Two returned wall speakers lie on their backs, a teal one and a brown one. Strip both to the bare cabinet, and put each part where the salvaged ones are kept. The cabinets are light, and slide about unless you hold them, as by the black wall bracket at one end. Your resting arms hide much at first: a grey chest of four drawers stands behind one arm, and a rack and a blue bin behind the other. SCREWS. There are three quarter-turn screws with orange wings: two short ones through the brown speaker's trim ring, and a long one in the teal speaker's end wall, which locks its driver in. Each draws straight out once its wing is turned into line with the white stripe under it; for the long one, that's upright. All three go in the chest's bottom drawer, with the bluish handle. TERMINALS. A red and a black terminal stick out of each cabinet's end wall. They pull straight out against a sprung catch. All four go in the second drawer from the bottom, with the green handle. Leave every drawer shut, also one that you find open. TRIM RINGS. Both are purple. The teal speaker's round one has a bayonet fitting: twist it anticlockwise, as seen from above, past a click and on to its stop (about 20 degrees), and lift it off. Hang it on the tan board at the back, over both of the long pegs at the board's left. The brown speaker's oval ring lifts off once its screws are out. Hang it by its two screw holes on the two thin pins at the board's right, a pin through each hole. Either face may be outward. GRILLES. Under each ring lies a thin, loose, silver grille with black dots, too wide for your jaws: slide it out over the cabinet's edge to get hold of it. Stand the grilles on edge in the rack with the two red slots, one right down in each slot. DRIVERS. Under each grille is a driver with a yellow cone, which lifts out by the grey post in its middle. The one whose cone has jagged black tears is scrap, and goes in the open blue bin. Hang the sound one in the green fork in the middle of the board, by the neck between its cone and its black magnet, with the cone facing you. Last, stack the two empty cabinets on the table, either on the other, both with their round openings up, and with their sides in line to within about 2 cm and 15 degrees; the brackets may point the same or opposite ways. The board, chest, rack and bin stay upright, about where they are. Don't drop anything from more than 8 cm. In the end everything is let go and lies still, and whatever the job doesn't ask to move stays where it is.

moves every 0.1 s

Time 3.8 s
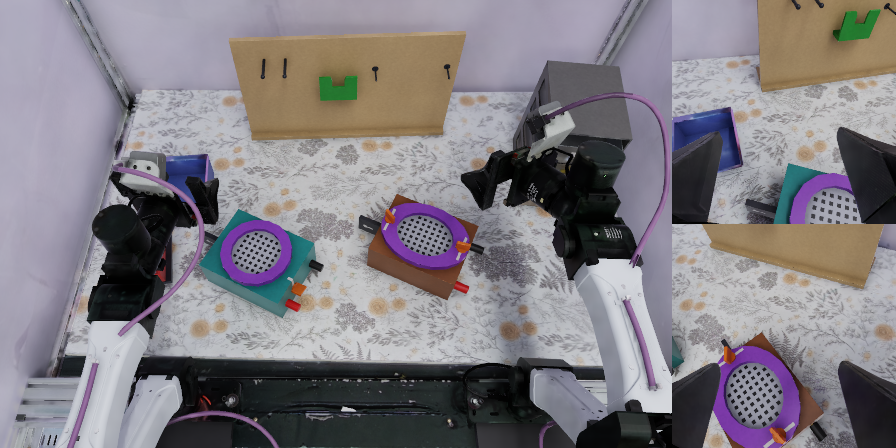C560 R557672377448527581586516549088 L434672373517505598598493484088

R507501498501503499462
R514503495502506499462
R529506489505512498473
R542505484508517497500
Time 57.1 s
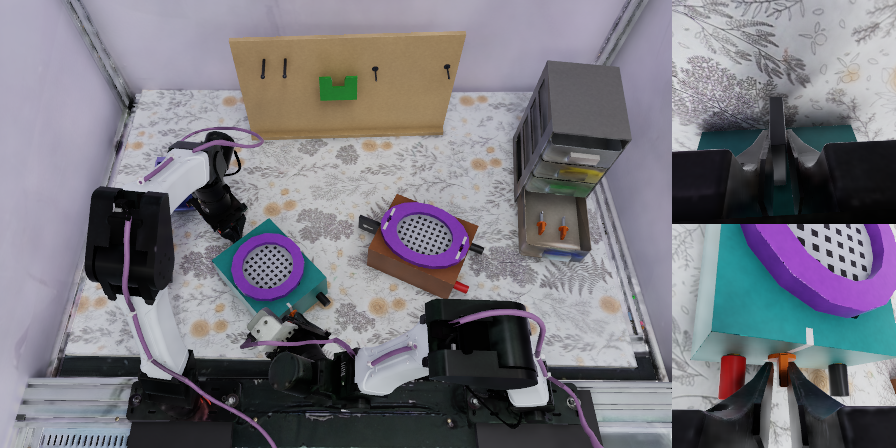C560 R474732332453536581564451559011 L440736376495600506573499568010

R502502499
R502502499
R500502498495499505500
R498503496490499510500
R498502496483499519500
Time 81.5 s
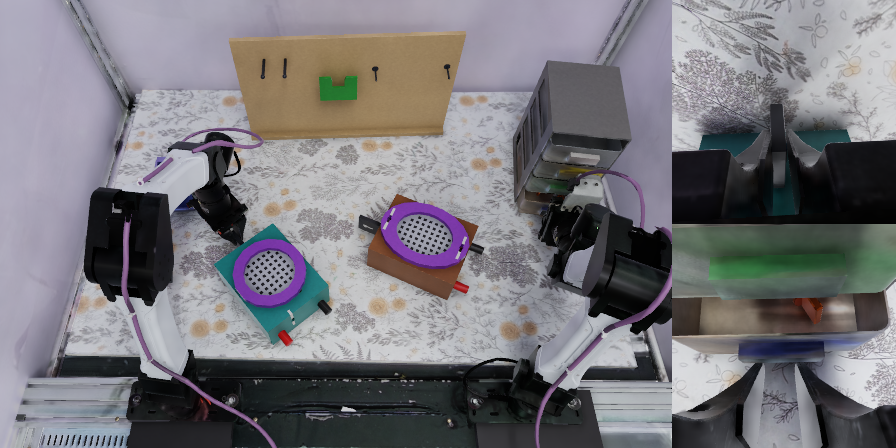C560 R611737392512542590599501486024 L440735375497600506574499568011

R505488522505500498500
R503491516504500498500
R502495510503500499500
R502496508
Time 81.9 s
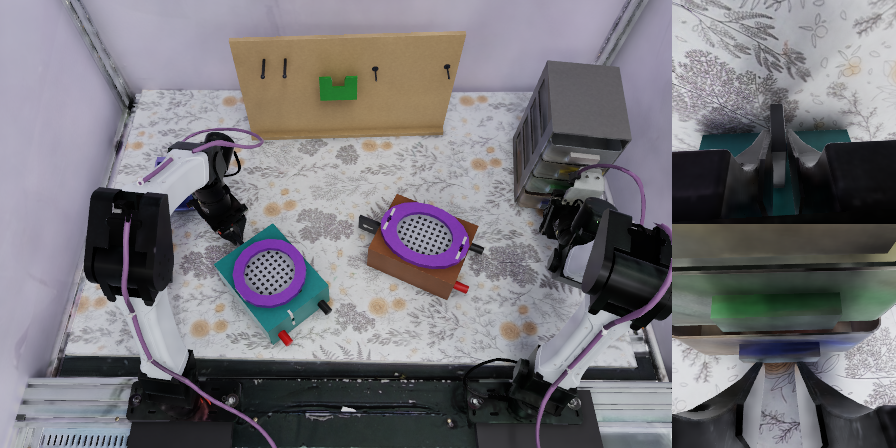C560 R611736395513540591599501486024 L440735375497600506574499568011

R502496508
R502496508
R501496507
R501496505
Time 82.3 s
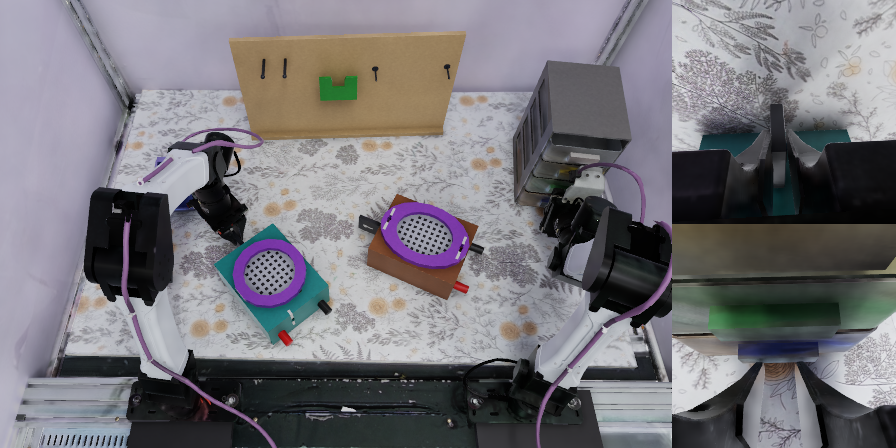C560 R612736397513540591599501486024 L440735375497600506574499568011

R500497503
R500498502
R500498502
R500498502
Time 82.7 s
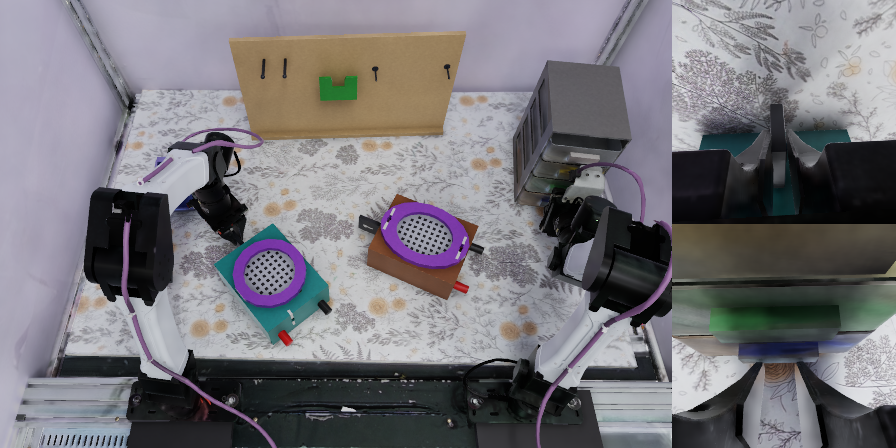C560 R612736397513539591599501486024 L440735375497600506574499568011

R500498502
R500498502
R500498501
R500498501
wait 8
R499499492
R497499483
R494493469499500500540
R491487455498500501540
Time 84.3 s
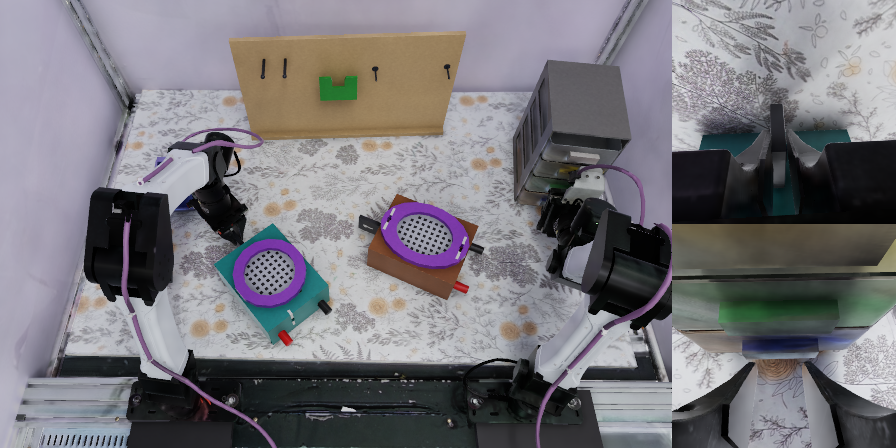C560 R611733395514536592599500486049 L440735375497600506574499568011

R489479453498499501538
R490478457497499502511
R492490471495499503507
R492504482492498504500
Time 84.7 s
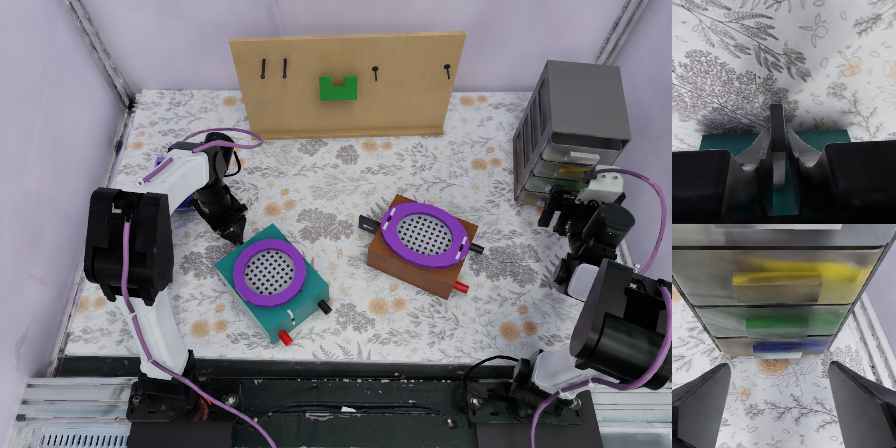C560 R611716389515525596599497485073 L440735375497600506574499568011

R493521491489499505500
R495526497488499505500
R497522498491499504500
R498522496491500504500
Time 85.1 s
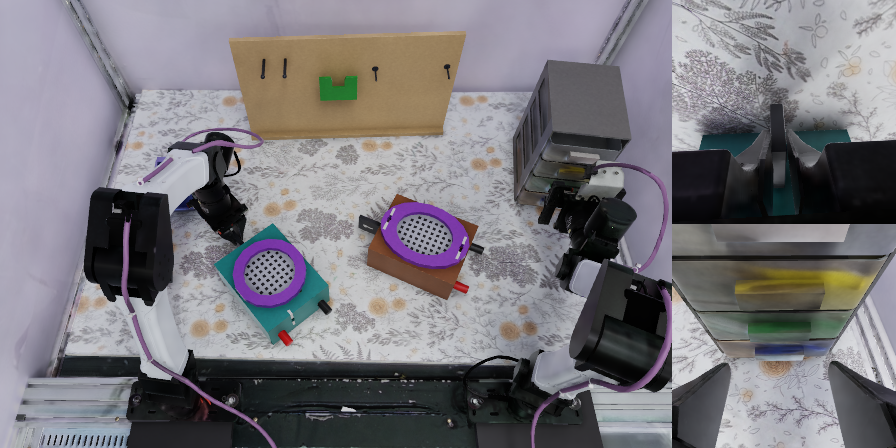C560 R611716390514528595599498485073 L440735375497600506574499568011

R497524491491500504500
R497522491492500503500
R497521491492500503500
R497521491492500503500
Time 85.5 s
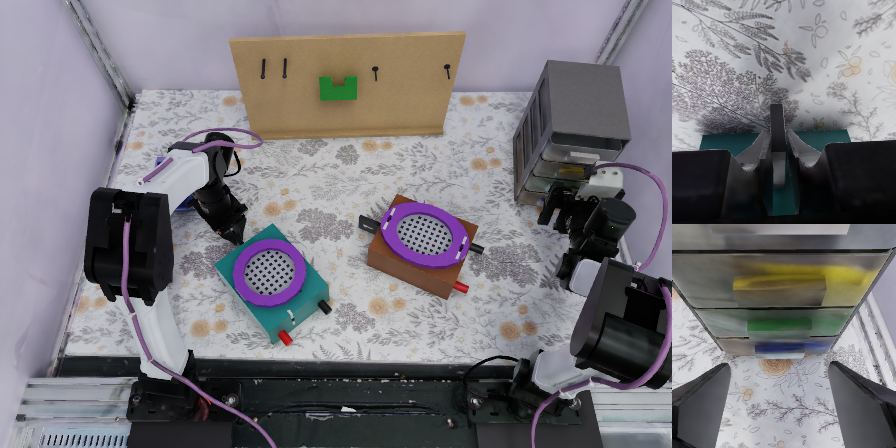C560 R610717390514529595599499486073 L440735375497600506574499568011

R497519491492500503500
R497515492494500502500
R498511494496500501500
R499506496
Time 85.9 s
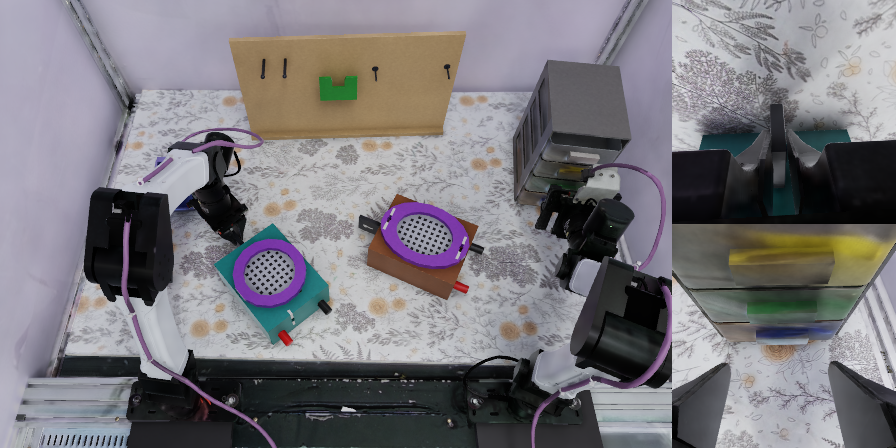C560 R610720388514534593599500486073 L440735375497600506574499568011

R500505497
R500504497
R500503498
R500502498
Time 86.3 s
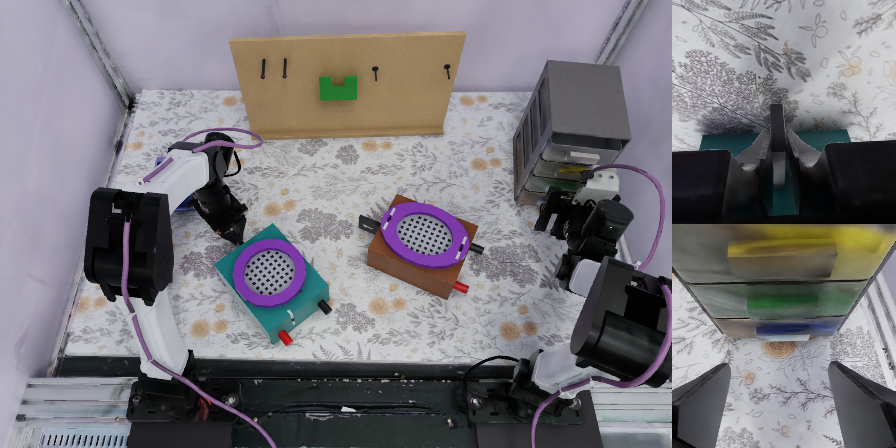C560 R610721388513535593599500486073 L440735375497600506574499568011

hold
hold
hold
R500498501
R500498501
R501498501
R501498500
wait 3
R503498509
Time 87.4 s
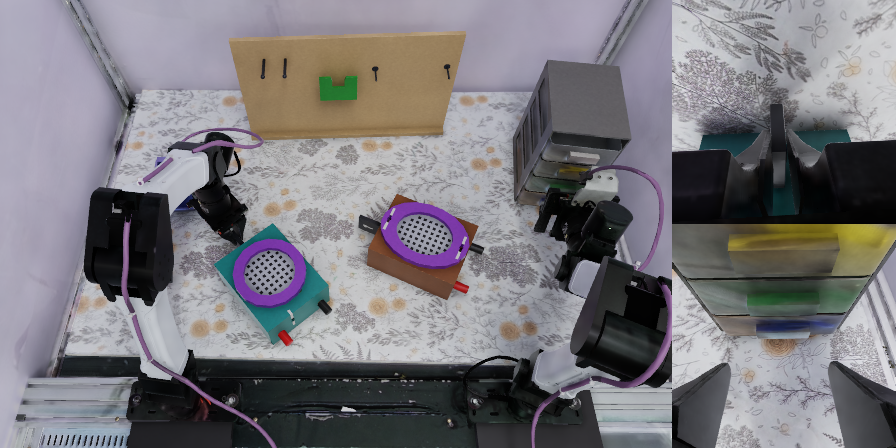C560 R610722388513535593599500486073 L440735375497600506574499568011

R505498516
R507498525
R509493533
R508487534503500499500
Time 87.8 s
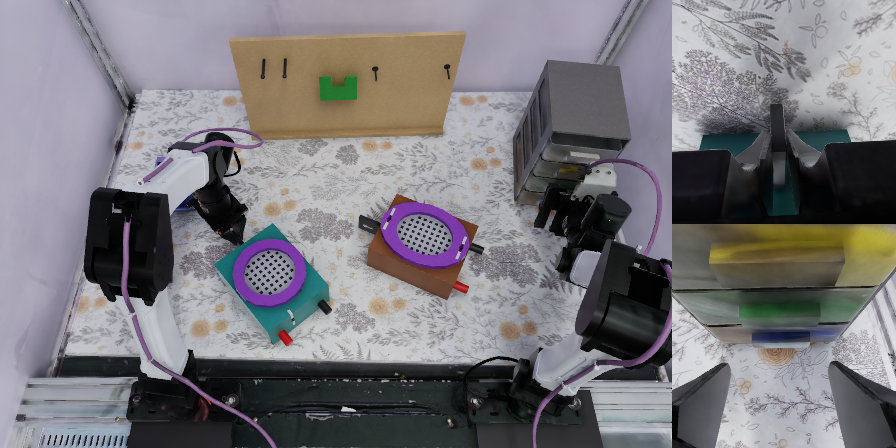C560 R611724393513538592599500486073 L440735375497600506574499568011

R506487530503500499500
R504488521
R503491514
R502492509
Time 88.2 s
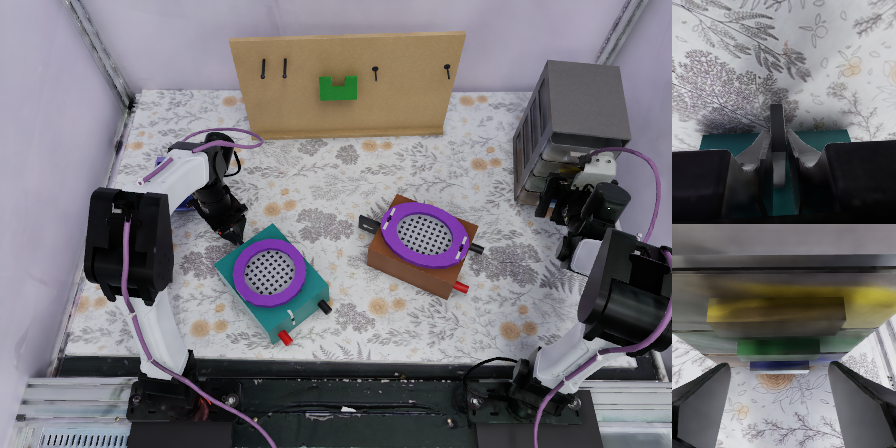C560 R612723397513537592599500486073 L440735375497600506574499568011

R501492508
R501492508
R501492508
R501493507
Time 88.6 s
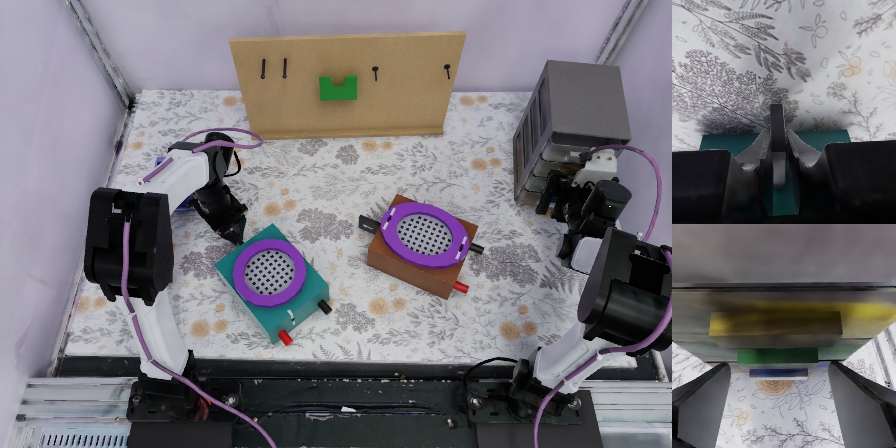C560 R612721399513535593599499486073 L440735375497600506574499568011

R500497504
hold
R499504499
R499503499
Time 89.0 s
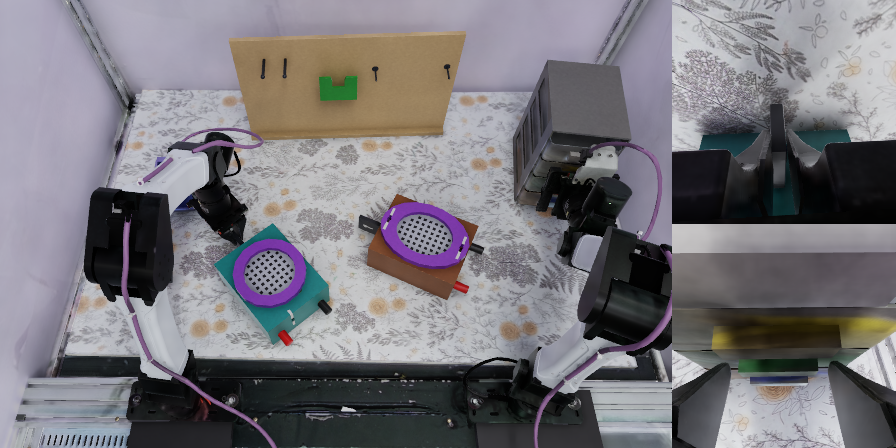C560 R612721399513535593599499486073 L440735375497600506574499568011

hold
hold
hold
hold
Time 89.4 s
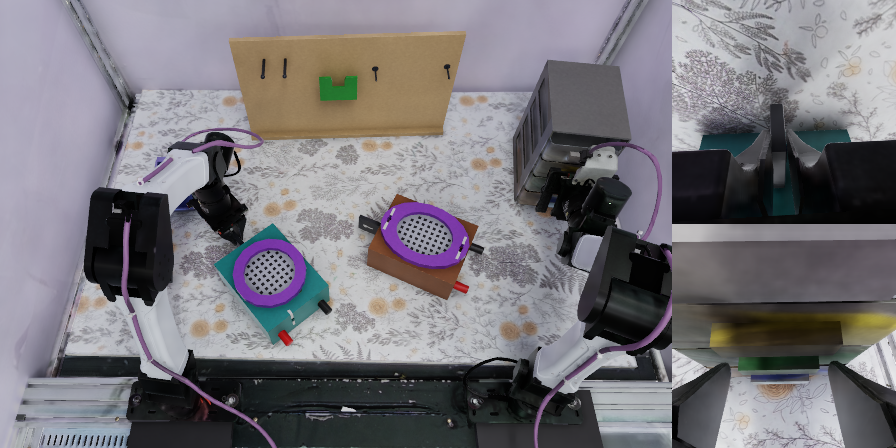C560 R612722399513536592599500486073 L440735375497600506574499568011

R500499500501500500470
R500499500501500500470
R500499500501500500477
R500499500501500500494
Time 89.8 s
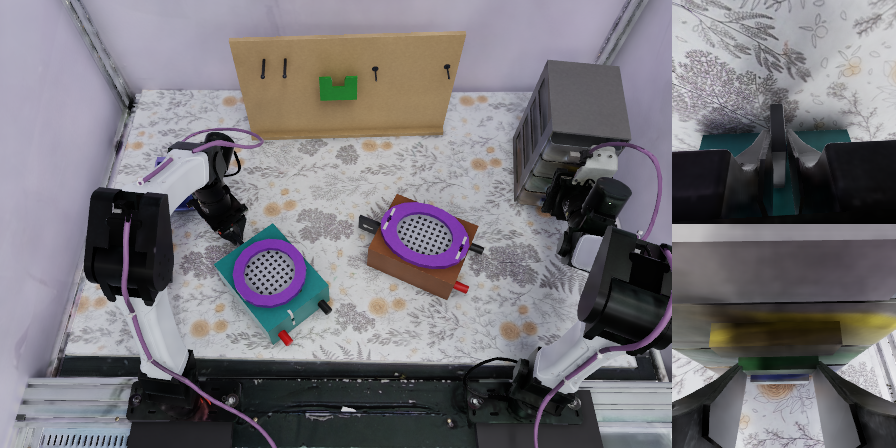C560 R612722399513536592599500486050 L440735375497600506574499568011

R500499500501500500494
R500499500501500500494
R498500489499499500504
R496502479
R493503461497499501500
R488505446495498501500
R487506439494498502500
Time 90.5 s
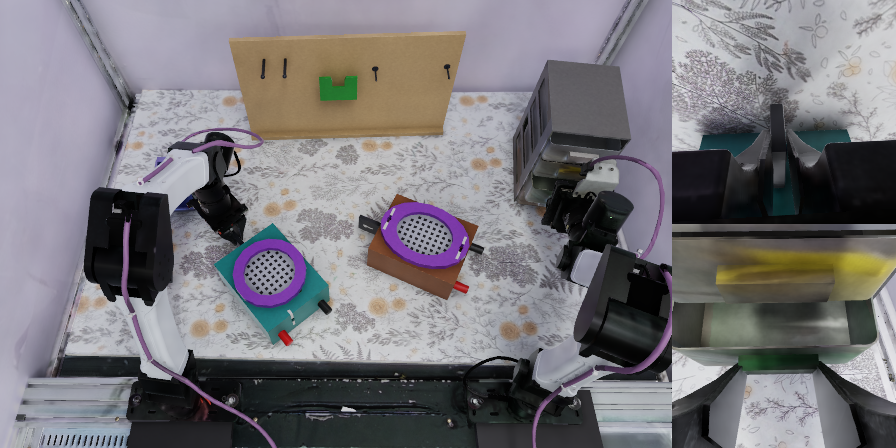C560 R611722390513537592599500486050 L440735375497600506574499568011

R487507437493498502500
R487507440494498502500
R488506442494498502500
R492503454496499501500
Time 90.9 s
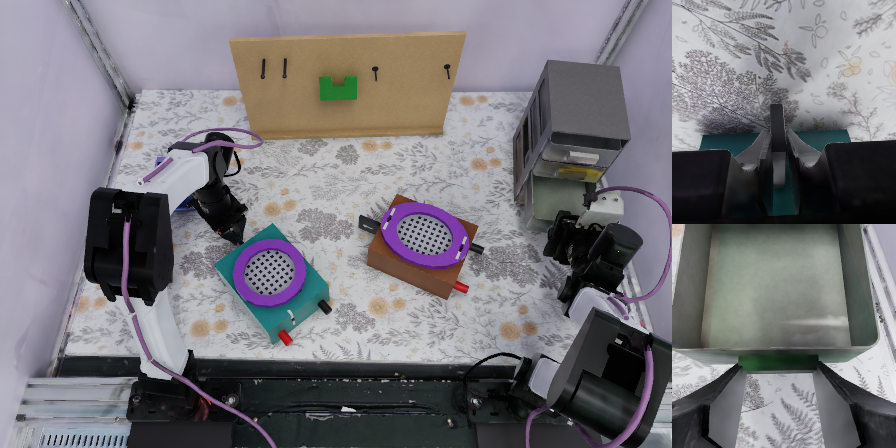C560 R608721372513540591599500486050 L440735375497600506574499568011

R495501465498499500500
R497502479
R499503488
R499503494499500500521
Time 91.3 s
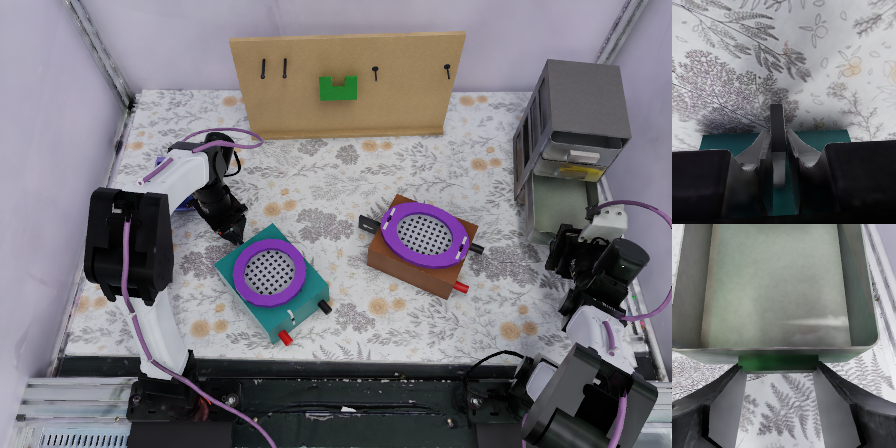C560 R607721367513541590599500486051 L440735375497600506574499568011

R499503496499500500521
R499503496500500500517
R499503496
R499503496
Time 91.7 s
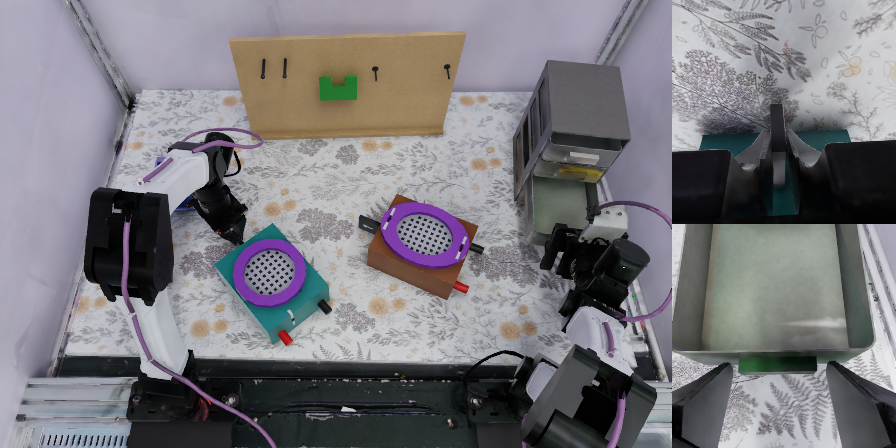C560 R607721366513541590599500486070 L440735375497600506574499568011

R499504496
R499504498
R498503498
R498502500
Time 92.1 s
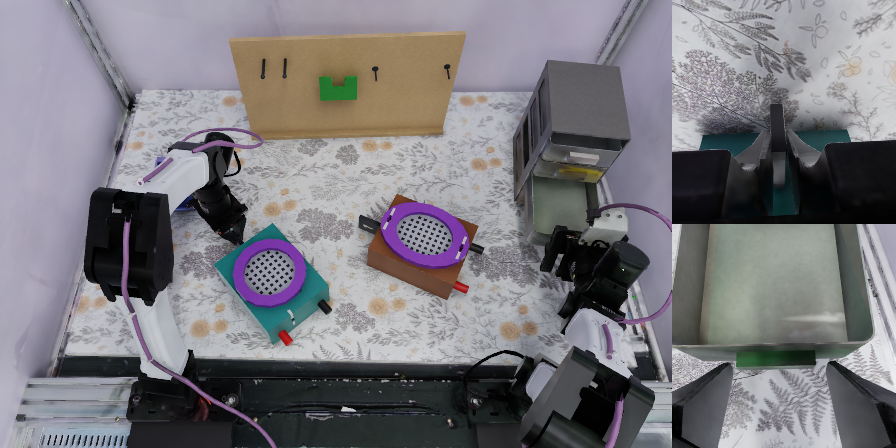C560 R607721365514541590599500485070 L440735375497600506574499568011

R499501500
hold
hold
hold
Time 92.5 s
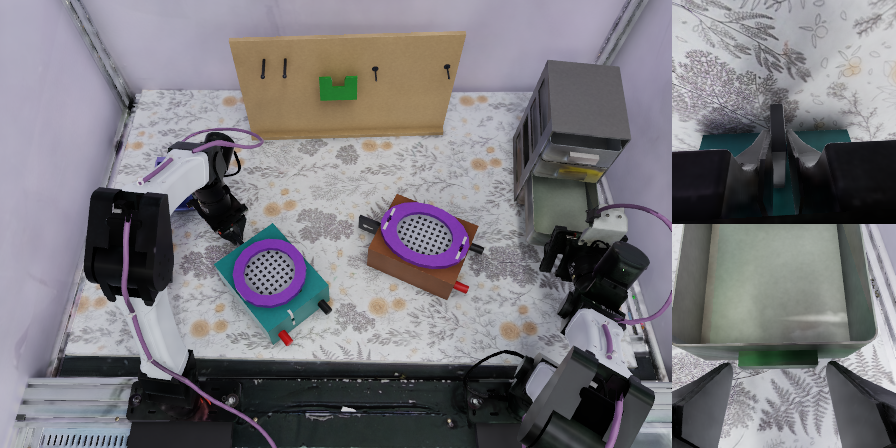C560 R607721365513541590599500486070 L440735375497600506574499568011

hold
R498495495497500501500
R495490490495500503500
R489478487494499503500
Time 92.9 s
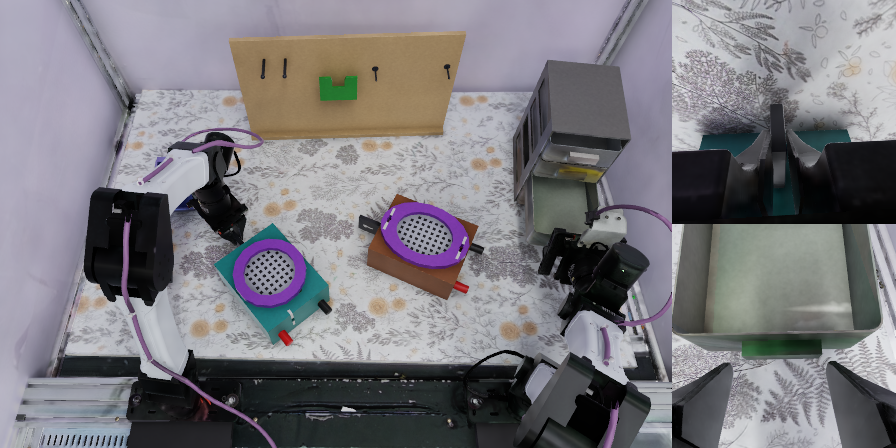C560 R606721363512544589599502486070 L440735375497600506574499568011

R486464488495499502500
R471467489494497502466
R456478488491495503466
R436491487486492505475
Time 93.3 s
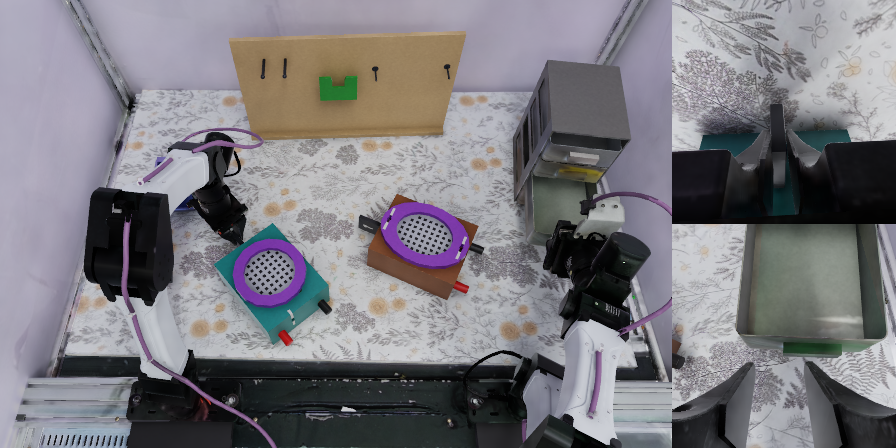C560 R596710362506544590600500493037 L440735375497600506574499568011

R429494485484493506500
R425490486485493505500
R426487487486495505500
R429488486488497504500
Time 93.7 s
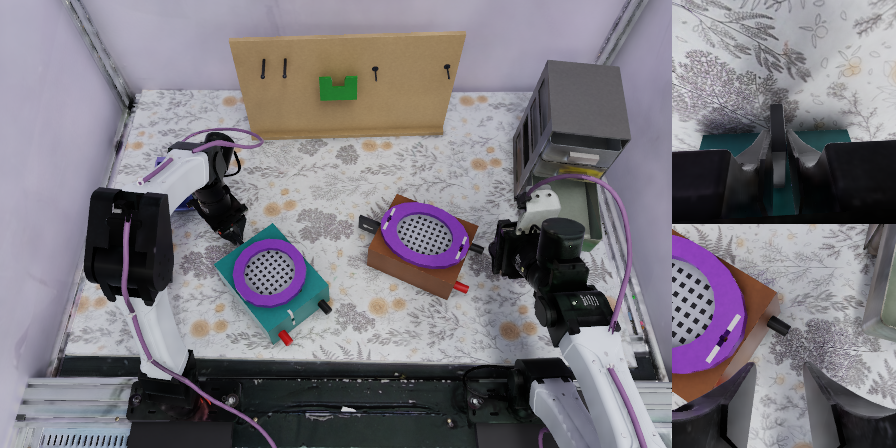C560 R567707358483554582598505516036 L440735375497600506574499568011

R431488487490498503500
R433495484491498502500
R433495482494498502500
R433497478497498502500
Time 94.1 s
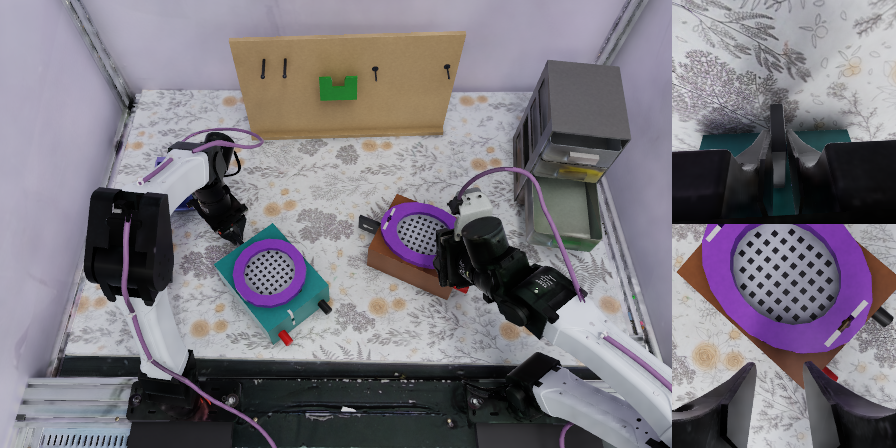C560 R541708350470564571594509532036 L440735375497600506574499568011

R432497476500498502500
R431501472502497502500
R430504470504497502500
R428506468506496502500
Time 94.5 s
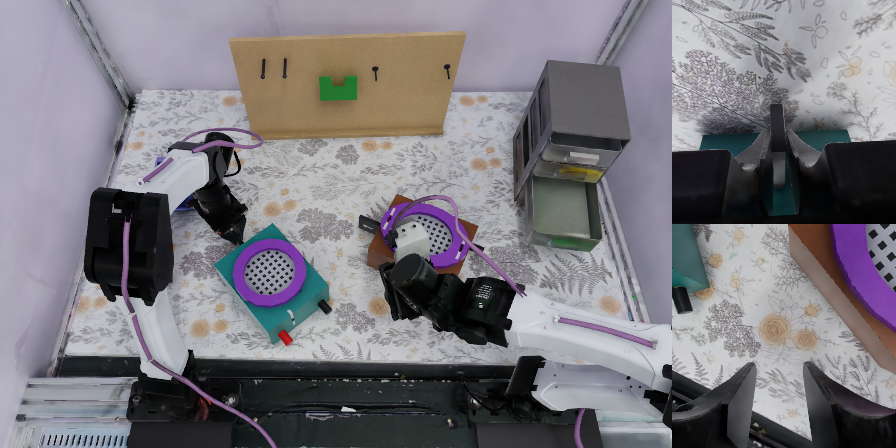C560 R519715336463569562589506546036 L440735375497600506574499568011

R425506466507495503500
R424506466508495503500
R422506464508494504500
R427505467507494504500
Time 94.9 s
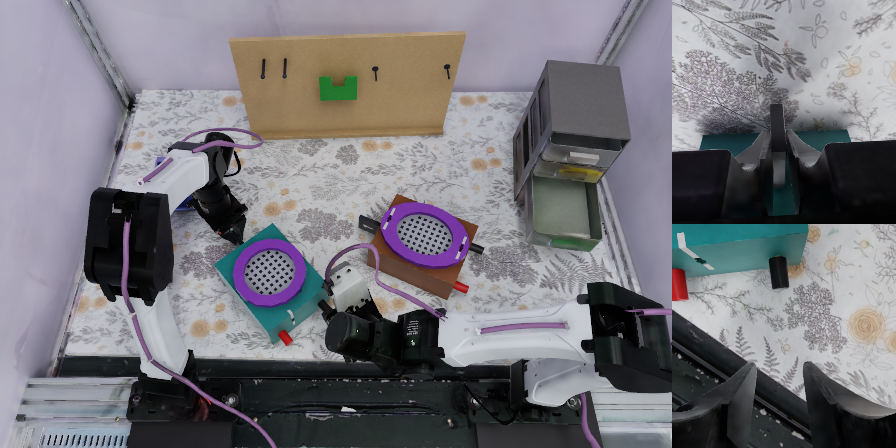C560 R497723321457570557581501559036 L440735375497600506574499568011

R431503469507494505500
R443503482506497505500
R451503492506498505500
R465503506505501504500
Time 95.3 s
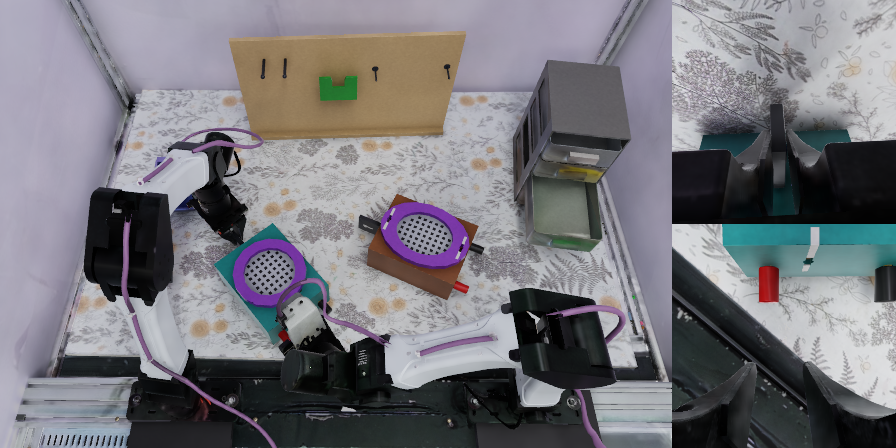C560 R481729312452569554575501566036 L440735375497600506574499568011

R475503513505503503500
R484497513505503503500
R489493511505503503500
R492489508505502502500
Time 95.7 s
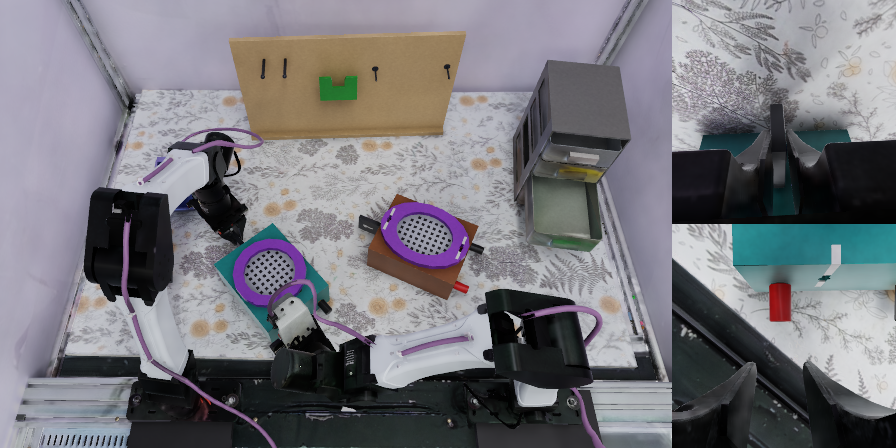C560 R477732314451569554575502566036 L440735375497600506574499568011

R493489507505502502500
R494490506505502501500
R494490506505502501500
R495491506504502501500
